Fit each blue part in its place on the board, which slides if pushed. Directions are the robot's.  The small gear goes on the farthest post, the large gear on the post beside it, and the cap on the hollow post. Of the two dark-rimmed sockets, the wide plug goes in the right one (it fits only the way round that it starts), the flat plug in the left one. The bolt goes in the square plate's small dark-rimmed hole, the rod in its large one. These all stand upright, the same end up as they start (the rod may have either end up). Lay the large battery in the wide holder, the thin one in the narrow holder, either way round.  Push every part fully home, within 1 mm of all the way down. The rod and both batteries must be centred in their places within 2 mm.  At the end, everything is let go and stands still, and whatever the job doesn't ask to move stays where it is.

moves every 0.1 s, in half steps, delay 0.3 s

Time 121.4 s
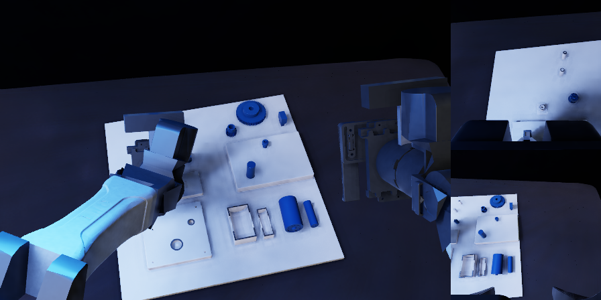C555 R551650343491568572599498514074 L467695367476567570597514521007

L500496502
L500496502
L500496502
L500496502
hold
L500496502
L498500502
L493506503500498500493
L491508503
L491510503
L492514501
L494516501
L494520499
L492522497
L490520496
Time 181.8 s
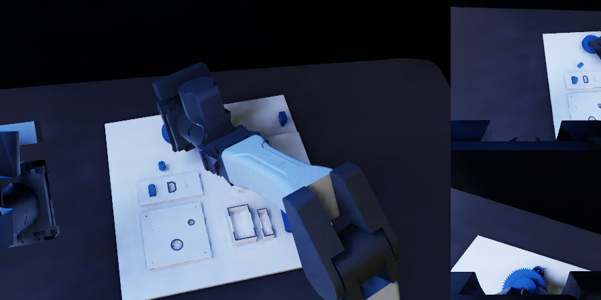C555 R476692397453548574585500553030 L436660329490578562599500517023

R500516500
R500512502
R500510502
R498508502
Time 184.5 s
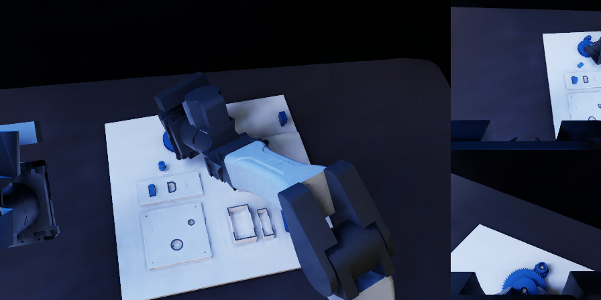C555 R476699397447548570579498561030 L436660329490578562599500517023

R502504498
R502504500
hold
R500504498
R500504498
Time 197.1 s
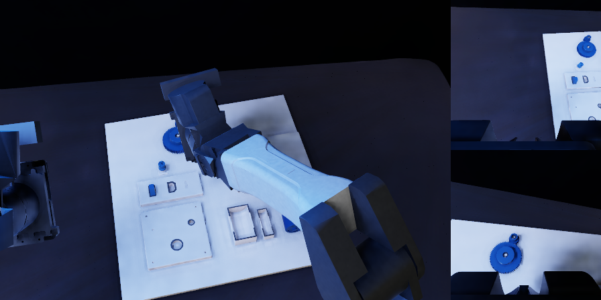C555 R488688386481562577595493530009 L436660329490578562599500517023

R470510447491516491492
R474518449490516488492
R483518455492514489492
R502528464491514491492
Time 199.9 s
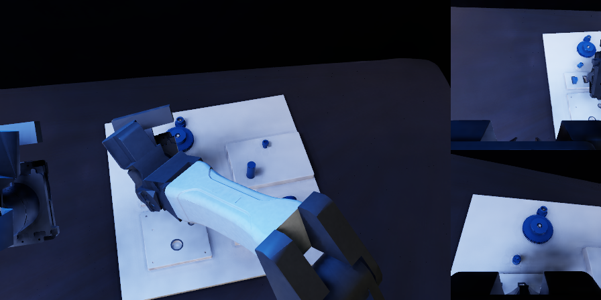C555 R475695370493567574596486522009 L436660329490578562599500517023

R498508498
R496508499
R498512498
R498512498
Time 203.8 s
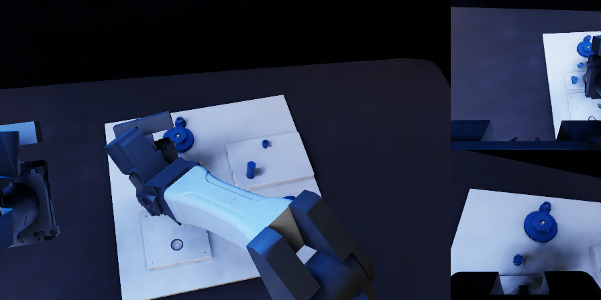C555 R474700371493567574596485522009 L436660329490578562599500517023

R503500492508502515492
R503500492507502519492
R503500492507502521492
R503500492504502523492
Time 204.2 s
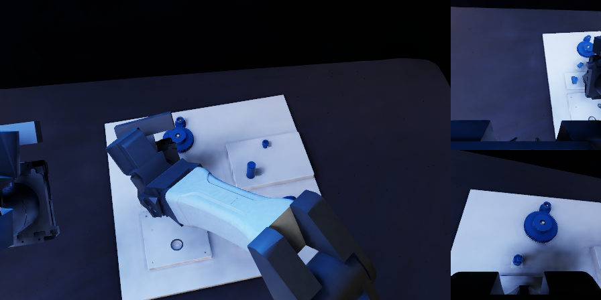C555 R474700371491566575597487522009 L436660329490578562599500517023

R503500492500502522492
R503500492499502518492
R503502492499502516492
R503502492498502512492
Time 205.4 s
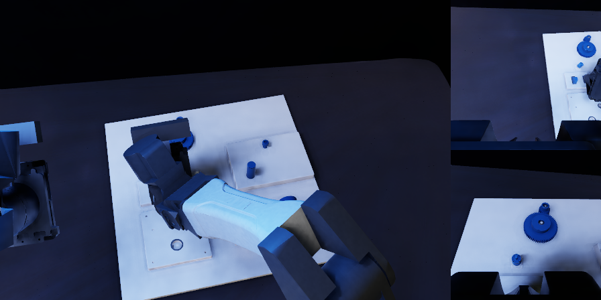C555 R475700371483561577598499522009 L436660329490578562599500517023

R501502494
R503502494
R503500494
R505500495
R505502497
R502496498
R498492500
R500492500498500498516
R500492500498500498516
R500492500498500498515
R501488506
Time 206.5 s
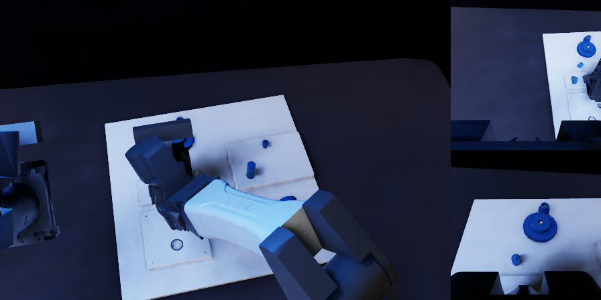C555 R475700371483561577598500521009 L436660329490578562599500517023

R503488509
R503488509
R501488508
R501488508
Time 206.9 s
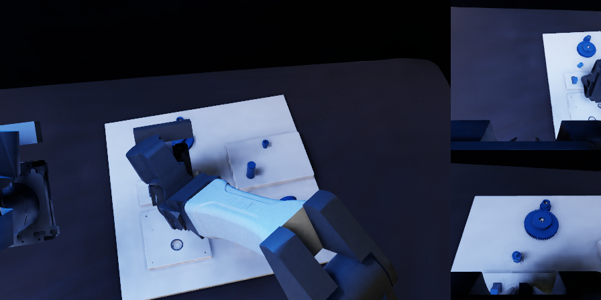C555 R475701370482562576597501522024 L436660329490578562599500517023

R494442515509502506500
R488396522515502510500
R513376532520496513500
R540366543526490516500
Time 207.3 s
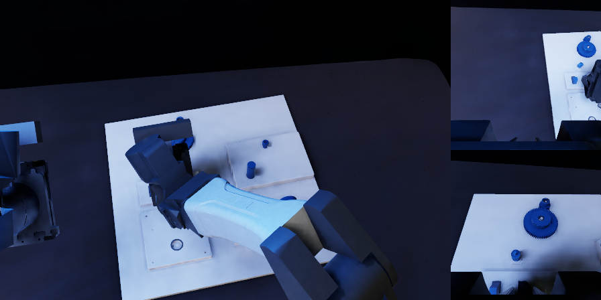C555 R475701369483564575597500522024 L436660329490578562599500517023

R566396545524484514500
R586444546519482505500
R584484544516478501500
R548498528514478500500
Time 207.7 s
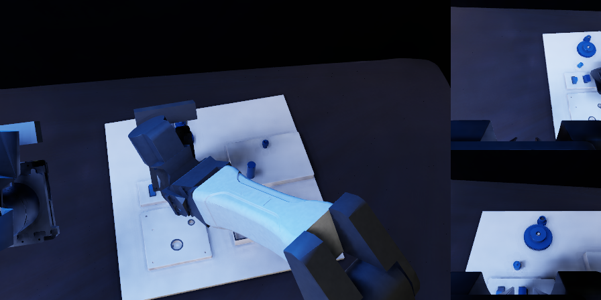C555 R478686371479559578597503524024 L436660329490578562599500517023

R538486526516474501500
R539464535523472506500
R552448543527470506500
R542448541527478506500
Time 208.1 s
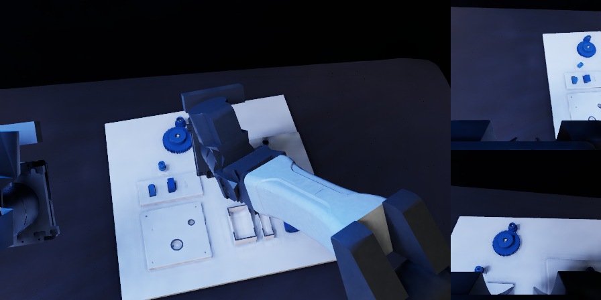C555 R493685376478559577596502526024 L436660329490578562599500517023

R547450546528478504500
R546454542528474504500
R556458541526472502500
R543460535524476502500
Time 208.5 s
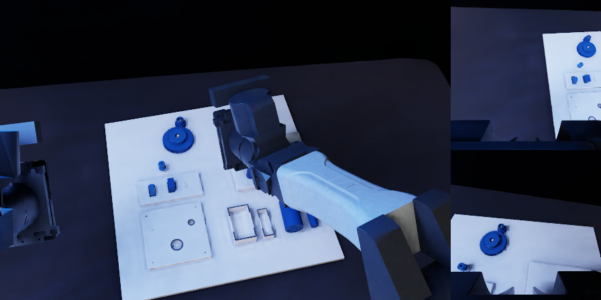C555 R504684381470557577594502535024 L436660329490578562599500517023

R547460546528478500500
R542460551530474501500
R541458557532472501500
R528488541522478500500
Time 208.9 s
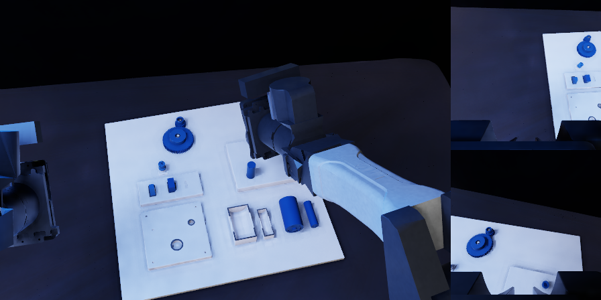C555 R514682385464554576591502542024 L436660329490578562599500517023

R512512528514484498500
R491532517509486497500
R484536514507488497500
R486544512505490497500
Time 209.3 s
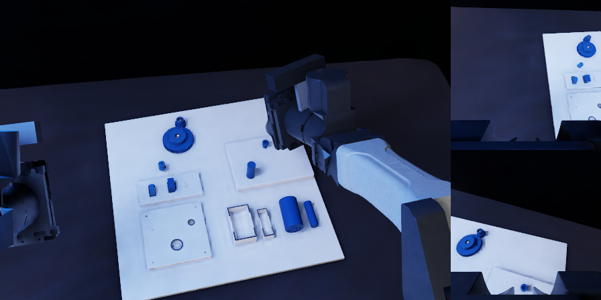C555 R522680389458550575587501549024 L436660329490578562599500517023

R488542510505492497500
R491542509505492497500
R491542509503494496500
R491542507503494496500
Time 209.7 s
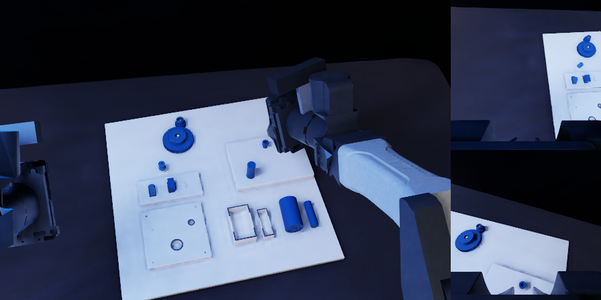C555 R522683389456552573586501551024 L436660329490578562599500517023

R493538507505494497500
R493538507505494497500
R491542507507494497500
R491540507507494497500
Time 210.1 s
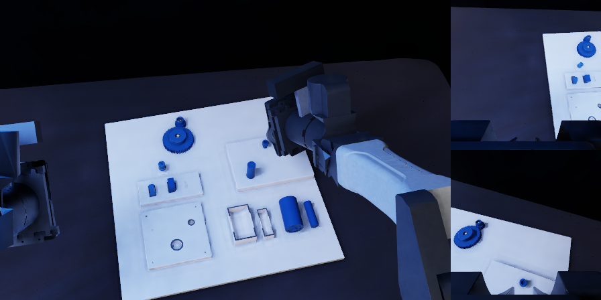C555 R522686389456554572586502551024 L436660329490578562599500517023

R491540507507494497500
R492538509507494497500
R491534509507494497500
R491532509507494497500
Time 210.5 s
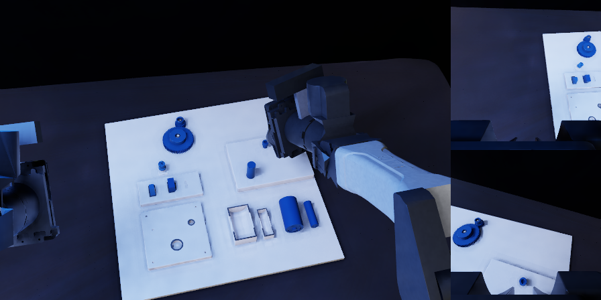C555 R522687389456554571586502552024 L436660329490578562599500517023

R491530509509494497500
R492528509509494497500
R491528509509494497500
R493528507507494497500
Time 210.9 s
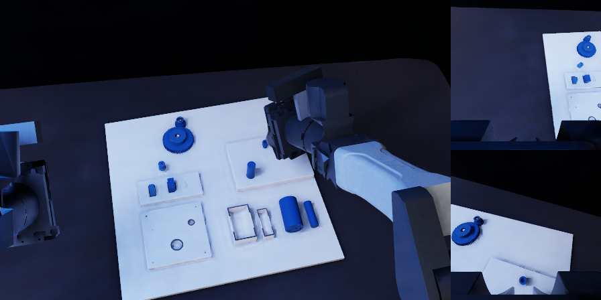C555 R522688389456555571586502552024 L436660329490578562599500517023

R493526505506494499500
R493510507506496499500
R492494509508498501500
R494484511508498501500
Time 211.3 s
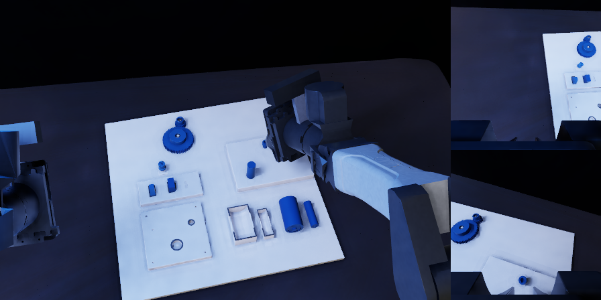C555 R522691389456555571585501552024 L436660329490578562599500517023

R496486510506500501500
R501492504
R502494502
R502496500
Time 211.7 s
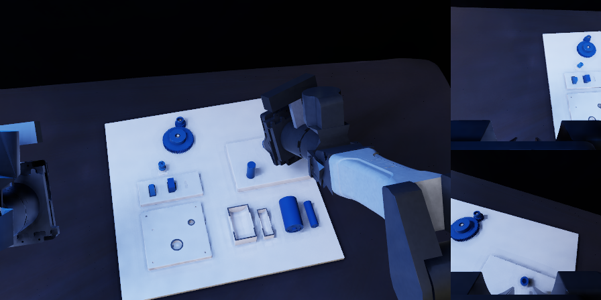C555 R521693389454553571584500554024 L436660329490578562599500517023

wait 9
R497506508
R492514511
R492516513
R490522515
R491526517
R491526517
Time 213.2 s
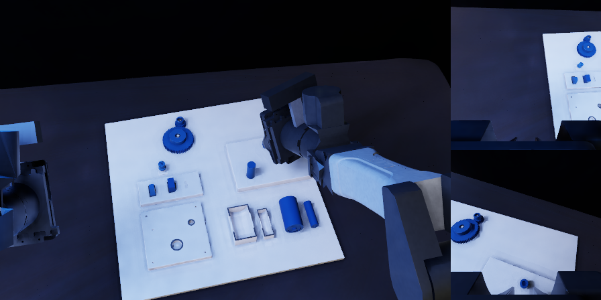C555 R521692390454552572584499554024 L436660329490578562599500517023

R493520519
R493518519
R493514521
R495510521
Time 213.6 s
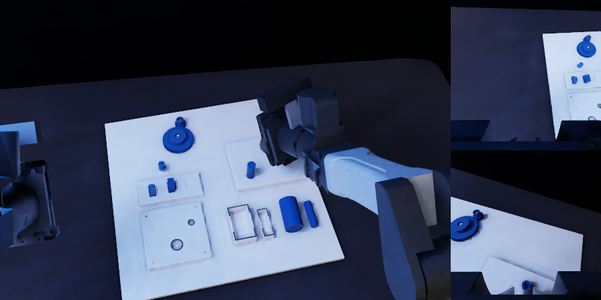C555 R520696390454554570583500555024 L436660329490578562599500517023

R495506519
R497502518506502503500
R497500518506502503500
R497500518506502503500
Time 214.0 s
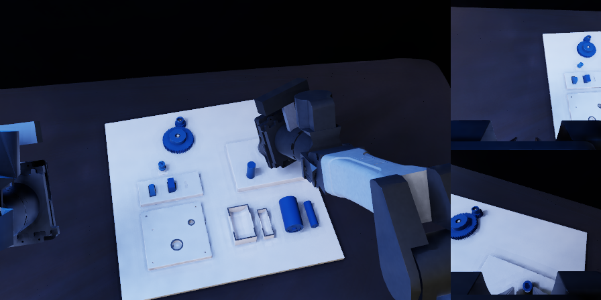C555 R519698390454555570583500555024 L436660329490578562599500517023

R498502514
R499500508
hold
hold
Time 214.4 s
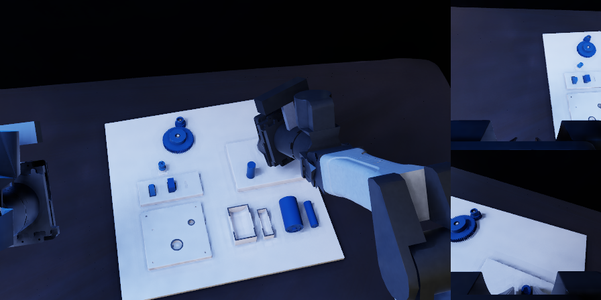C555 R519698392453553571583500555024 L436660329490578562599500517023

hold
hold
R500502498498500500477
R502502498498500500477
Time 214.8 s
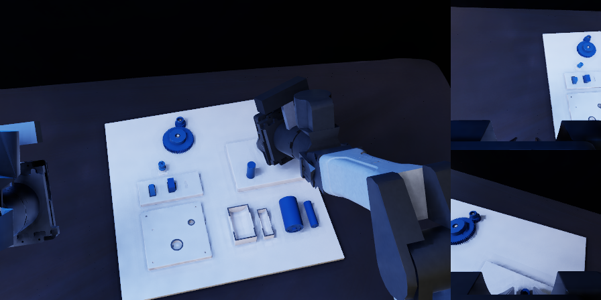C555 R518698393453552571584500555024 L436660329490578562599500517023

R502502498498500500490
R502502498498500498491
R500502498498500498491
R502502498500500498491
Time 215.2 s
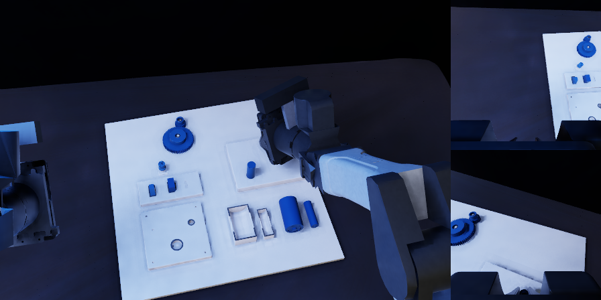C555 R518698393453552572584500555010 L436660329490578562599500517023

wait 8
R499462506506500501491
R497424516512500502491
R497406516512500502491
R495388515514500504491
R496378514515500505491
R496372510517498505492
R497378506515498505492
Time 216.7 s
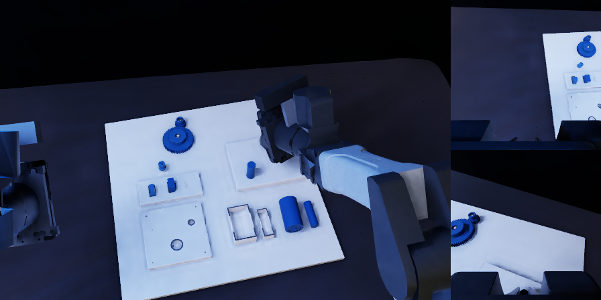C555 R518697393454553571584500554010 L436660329490578562599500517023

R499396496510498504492
R496410485
R494412477
R475432453498496500492
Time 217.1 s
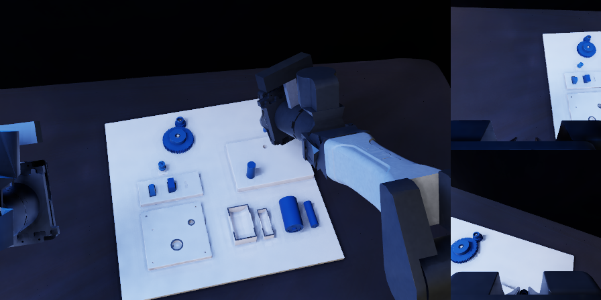C555 R518684396453548575584498554009 L436660329490578562599500517023

R456448434498494500492
R447464425496492499492
R447492413492492501492
R455512412488496500492
